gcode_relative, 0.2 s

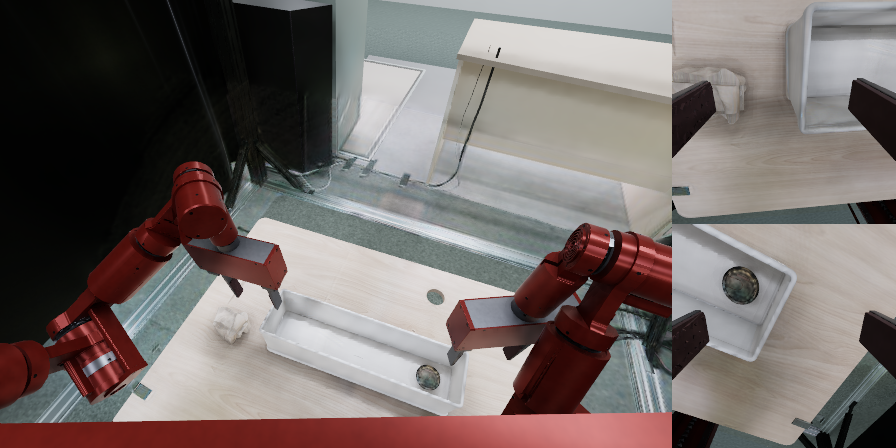R 300 -249 170, 0 0 -100, 7 -100 0, 93. L 429 156 145, -2 -10 -99, -35 -93 10, 84. Base. Camera 111 3 727, 66 -1 -75, -1 -100 0

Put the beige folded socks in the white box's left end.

T1 G91 G1 X0.0 Y0.0 Z0.0 A0.0 B0.0 C0.0 S93.6
T2 G91 G1 X-0.1 Y58.1 Z-33.6 A4.2 B-1.1 C0.1 S84.1
